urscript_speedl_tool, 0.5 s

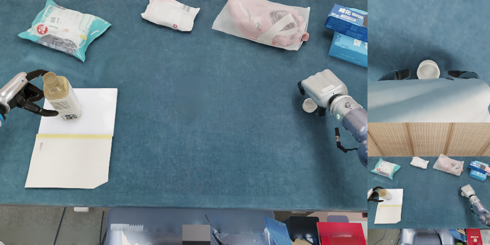R 357 825 440, -1 100 0, -42 0 91, 64, tips -12 85 129, -24 137 142, -30 75 97, -42 82 78, -56 78 66. L -332 747 420, 89 43 14, -16 0 99, 91, tips 8 72 138, 20 151 140, 26 80 93, 40 85 77, 55 82 65. Camera 845, 0 91 42, 100 0 0

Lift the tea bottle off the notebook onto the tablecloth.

speedl(in_tool([0.001, -0.001, 0.011, 0.00, 0.00, 0.00]), a=5) # right
rq_move(111) # right
set_thumb([0.000, 0.000, 0.000]) # right
set_index([0.000, 0.000, 0.000]) # right
set_middle([0.000, 0.000, 0.000]) # right
set_ring([0.000, 0.000, 0.000]) # right
set_little([0.000, 0.000, 0.000]) # right
speedl(in_tool([-0.005, 0.002, 0.020, 0.00, 0.00, 0.00]), a=5) # left
rq_move(42) # left
set_thumb([0.000, 0.000, 0.000]) # left
set_index([0.000, 0.000, 0.000]) # left
set_middle([0.000, 0.000, 0.000]) # left
set_ring([0.000, 0.000, 0.000]) # left
set_little([0.000, 0.000, 0.000]) # left
